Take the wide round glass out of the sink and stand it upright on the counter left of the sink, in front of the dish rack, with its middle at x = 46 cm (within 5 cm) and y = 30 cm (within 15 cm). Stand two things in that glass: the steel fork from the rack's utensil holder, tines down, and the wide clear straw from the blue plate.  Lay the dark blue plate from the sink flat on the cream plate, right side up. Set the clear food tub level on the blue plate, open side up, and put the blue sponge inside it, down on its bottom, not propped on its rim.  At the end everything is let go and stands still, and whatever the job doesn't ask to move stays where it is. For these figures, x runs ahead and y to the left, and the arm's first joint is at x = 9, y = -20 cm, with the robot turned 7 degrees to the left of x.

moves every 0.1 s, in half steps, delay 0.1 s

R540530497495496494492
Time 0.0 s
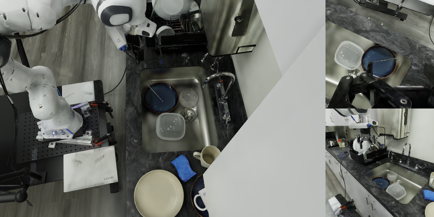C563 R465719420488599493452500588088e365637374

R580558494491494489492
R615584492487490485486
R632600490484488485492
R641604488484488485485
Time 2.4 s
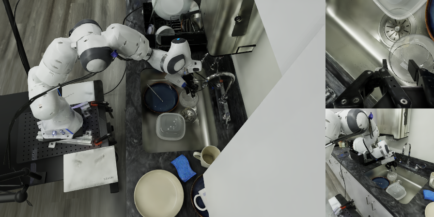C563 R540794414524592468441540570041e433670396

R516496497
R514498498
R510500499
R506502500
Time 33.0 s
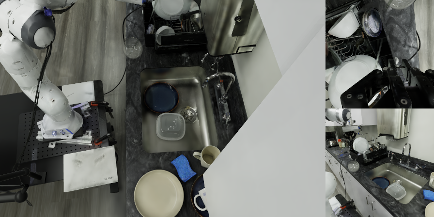C563 R466714505508595529403501525019e385640392

R404484302467498511490
R408494307468498509490
R410504313471498509490
R428534348478498508490
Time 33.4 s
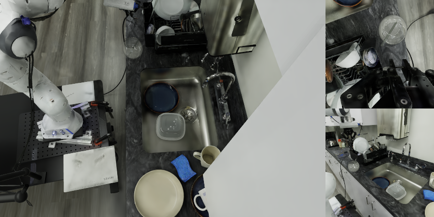C563 R457712480505599514403501525019e376637380

R444558382485498508490
R460564415491496505490
R471558440495496504490
R481536461498494501490
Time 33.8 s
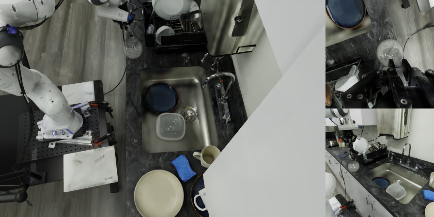C563 R451718466502600506404500526019e369637373

R483518472498494501490
R485504476500492500490
R486498478500492500490
R486498478500494500490
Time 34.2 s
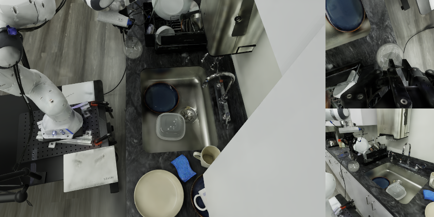C563 R450722464502600506404500527019e368637372

R486498478500494500490
R487500482
R488500489
R490500495
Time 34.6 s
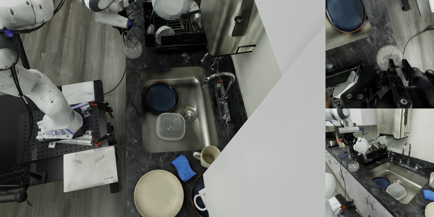C563 R450722462502600506403501525019e367637371

R493500501
R497500503
R498500504
R500500506
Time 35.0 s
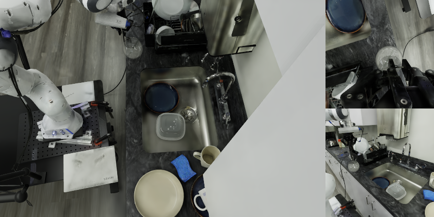C563 R449721461503600506403501524019e365637370

R498500504
R500500503
hold
hold
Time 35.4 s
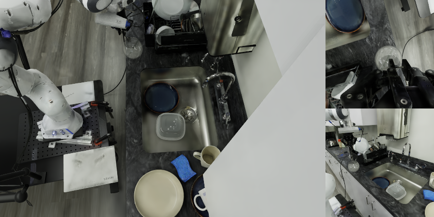C563 R449721461502600506403501524019e365637370

hold
hold
hold
hold
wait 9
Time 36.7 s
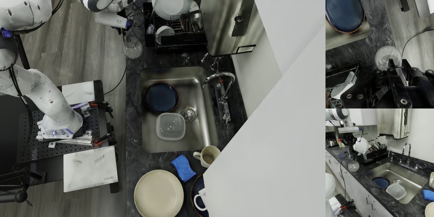C563 R449721461502600506403500524019e366637371

R502530509
R503560516503500500490
R506586522
R505602524507500496490
R504600523510500496490
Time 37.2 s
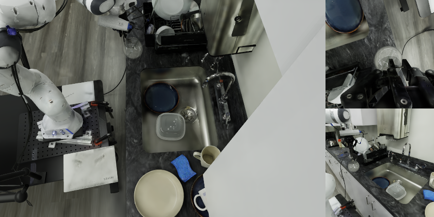C563 R449726463500600506403499524019e368637372

R500594518513500494490
R499586514513500494490
R498582513515500492490
R498580513515500492490
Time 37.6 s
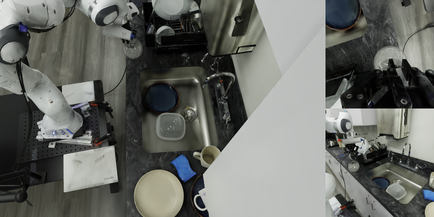C563 R450742466501599510403498524019e372637377

R498582513515500492490
R495558510510498494490
R494536505509498495490
R493514504506498495520
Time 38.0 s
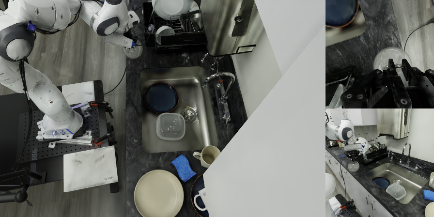C563 R451752467502599515403499524019e375637379

R493504504506500495520
R491502502505500496520
R491502502505500496512
R490502501
